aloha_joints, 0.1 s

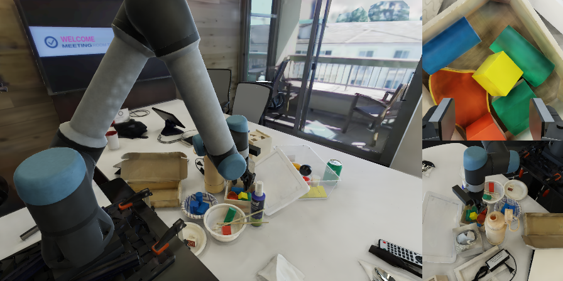R joints -204 -53 122 -167 -86 -24, 544 -75 108, 15 1 -99, 1 -100 -1, 48. Camera -10 -479 645, 62 64 -44, 71 -70 -2
[-3.557, -0.924, 2.129, -2.909, -1.501, -0.424, 0.57]

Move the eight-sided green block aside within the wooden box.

[-3.560, -0.910, 2.134, -2.941, -1.512, -0.534, 0.57]
